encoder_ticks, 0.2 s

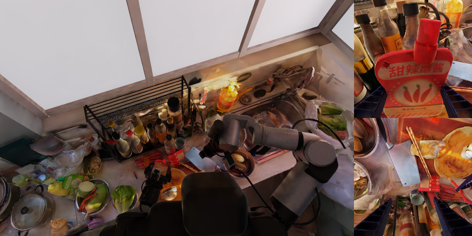R joints -114 -70 85 -119 -111 73 133, 315 -100 287, -1 9 -100, -51 86 9, 69. L joints 4 60 -60 -134 -70 50 -3, 316 137 152, 92 -32 -22, -35 -93 -9, 79. Camera 40 55 1202, 46 -1 -89, -5 -100 -2
746,1251,3015,695,783,2877,3563,69,2092,2725,1370,528,1251,2613,2013,79

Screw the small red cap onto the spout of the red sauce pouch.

753,1216,3020,684,785,2888,3537,70,2092,2725,1370,528,1251,2613,2013,40
